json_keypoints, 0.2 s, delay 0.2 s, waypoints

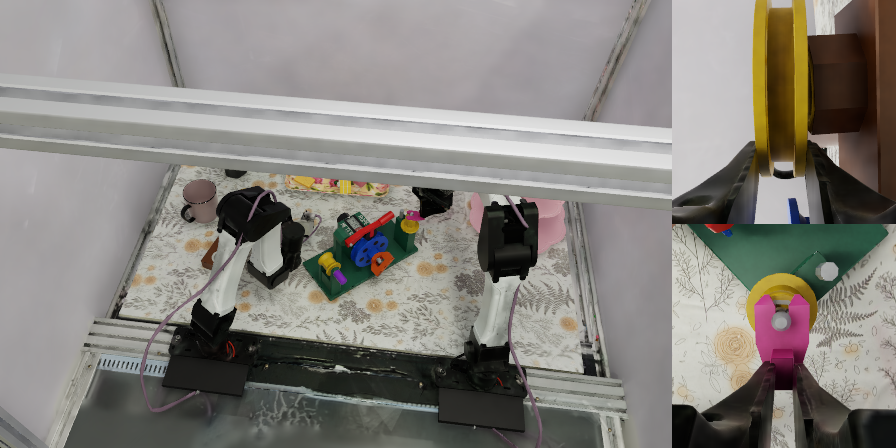R 340 -147 169, 2 61 -79, 100 -2 1, 10. L 348 284 73, 86 50 -8, -6 -6 -100, 22. Camera -585 -59 1262, 62 8 -78, 13 -99 0
{"right": {"points": [337.2, -219.7, 264.3, 324.8, -146.6, 168.8, 354.9, -147.2, 169.1]}, "left": {"points": [244.8, 223.5, 83.2, 346.6, 282.9, 52.3, 349.3, 285.2, 94.0]}}

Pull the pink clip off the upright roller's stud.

{"right": {"points": [337.0, -228.8, 263.7, 328.9, -154.9, 168.9, 348.9, -155.3, 169.0]}, "left": {"points": [244.8, 224.2, 83.2, 346.1, 282.4, 40.3, 350.2, 286.3, 106.1]}}
